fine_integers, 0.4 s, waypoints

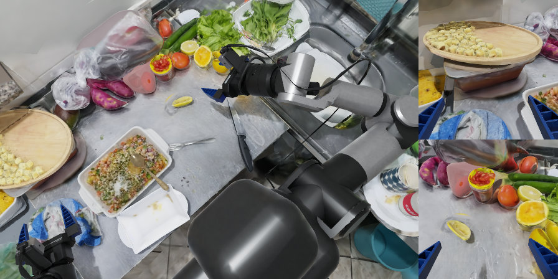R 427 -313 169, 77 23 -60, 26 -96 -4, 102. L 434 321 163, 93 -24 -28, -25 -97 1, 102. Camera 123 -4 959, 20 -19 -96, -69 -73 0
42746,-31278,16851,-26634,-3306,-13212,10220,43413,32098,16265,23804,-2975,17791,10220

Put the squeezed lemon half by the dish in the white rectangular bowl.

43832,-29600,15771,-26545,-5737,-11897,5428,43413,32098,16265,23804,-2975,17791,10220
